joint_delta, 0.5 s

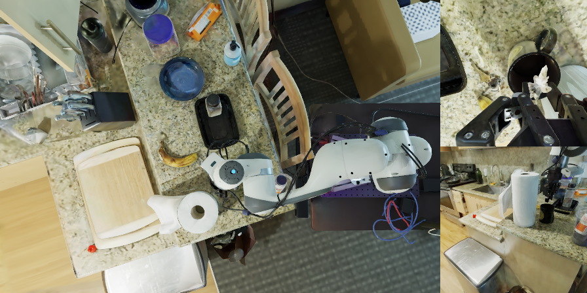R joints 7 6 1 -106 2 117 4, 611 85 140, 8 2 -100, -3 100 2, 29. Camera 620 136 1557, 0 -12 -99, -100 -1 1

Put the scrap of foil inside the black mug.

R497535503464512565477471
